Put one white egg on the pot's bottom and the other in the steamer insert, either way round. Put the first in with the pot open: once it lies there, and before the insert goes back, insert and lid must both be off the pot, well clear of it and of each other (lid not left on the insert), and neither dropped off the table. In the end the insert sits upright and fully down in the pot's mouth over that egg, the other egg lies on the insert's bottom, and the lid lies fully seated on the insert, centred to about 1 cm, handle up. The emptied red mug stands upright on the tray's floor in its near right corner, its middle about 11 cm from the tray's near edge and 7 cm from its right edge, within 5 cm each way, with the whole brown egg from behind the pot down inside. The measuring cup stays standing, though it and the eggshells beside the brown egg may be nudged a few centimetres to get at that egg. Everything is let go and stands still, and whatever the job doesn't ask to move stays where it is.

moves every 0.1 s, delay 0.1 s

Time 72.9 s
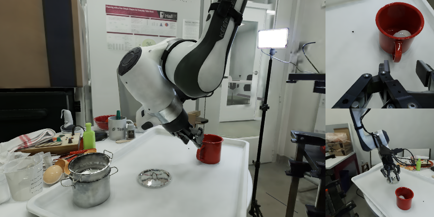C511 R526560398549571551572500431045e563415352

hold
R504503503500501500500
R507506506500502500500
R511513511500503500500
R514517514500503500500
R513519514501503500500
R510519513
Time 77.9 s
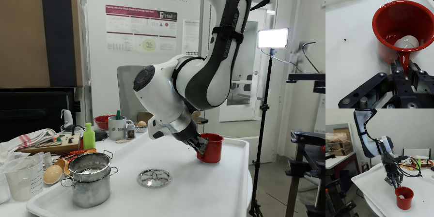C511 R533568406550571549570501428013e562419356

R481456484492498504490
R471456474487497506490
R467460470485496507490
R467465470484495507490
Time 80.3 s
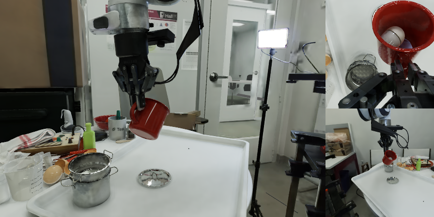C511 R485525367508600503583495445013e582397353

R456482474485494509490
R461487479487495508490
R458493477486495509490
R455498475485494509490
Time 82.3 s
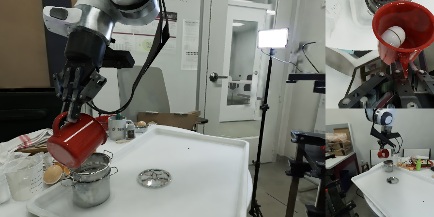C511 R454527343485592464591499460013e571414364

R484508498493499505490
R485506499494499504490
R487504500495499503490
R487502500495499503490
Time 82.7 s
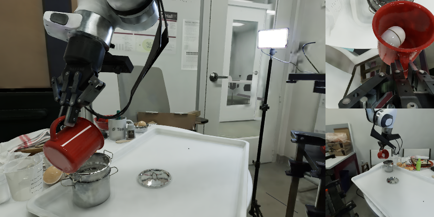C511 R453529342484591462592499460013e570416366

R488502499495499503490
R489502499495499503490
R491503500496499502490
R493503501
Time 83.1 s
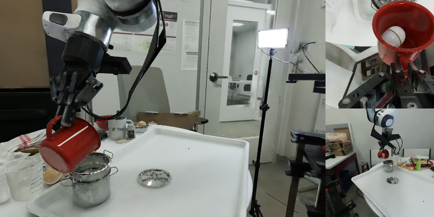C511 R451529342483590459592500460013e569417366

R496502500
hold
R501499498
R503498499
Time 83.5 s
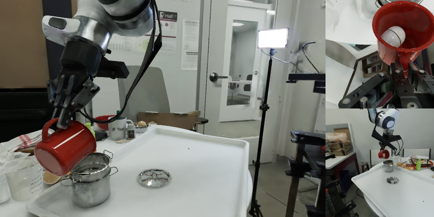C511 R449530342482589457592500461013e568420367

R503498500
R504499500
R503499501
R503499501
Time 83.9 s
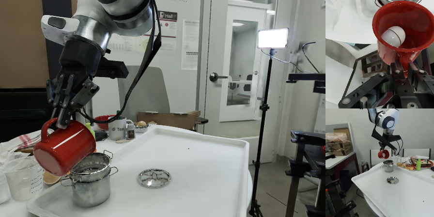C511 R449530342482589457592500461013e568420367

R503499501
R502499501
R502499501
R503501504498500501490
R504504507494500503490
R506508511488500505490
R508513513484500507490
R507515512481500508490
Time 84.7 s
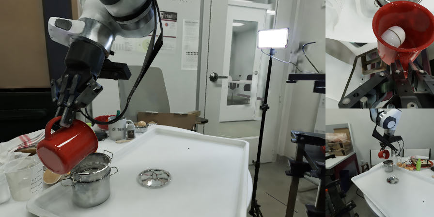C511 R451529344480586453592500461013e570421370

R505516511481500508490
R502513508482500508490
R500508505483500508490
R498504504484500508490
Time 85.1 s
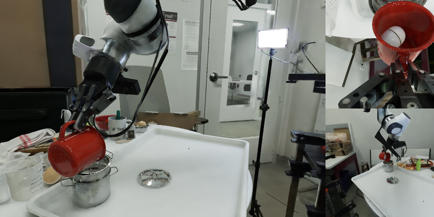C511 R454533349476576439592498461013e574427380

R496502504486500507490
R495502505487501507490
R495502505487501506490
R495503503490501505490
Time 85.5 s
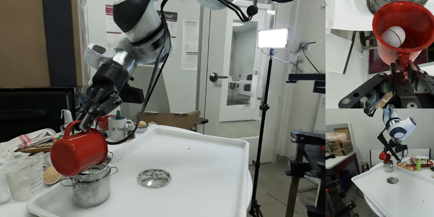C511 R456533351472566430592498462013e578432387

R495503503490501505490
R495503504490501505490
R495503502492500505490
R496503504492500505490
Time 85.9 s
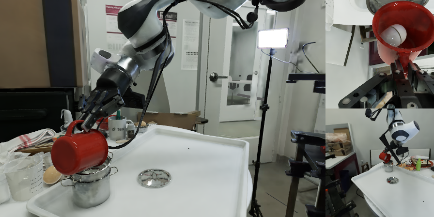C511 R456534353470560426592498462013e580437390

R496503504491501505490
R495503503493501504490
R495503502494501503490
R495503500496501502490
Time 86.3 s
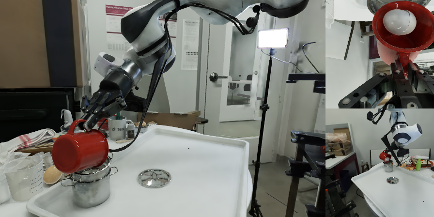C511 R457534354469555422592499462013e581440392

R494503499497501502490
R495503498
R495503499
R496503500
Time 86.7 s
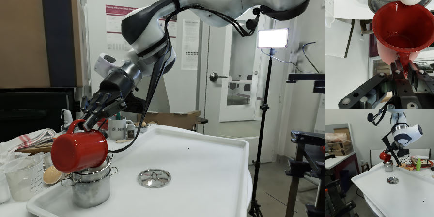C511 R456534354468553421592499462013e581441393

R497503500
R498502501
hold
hold
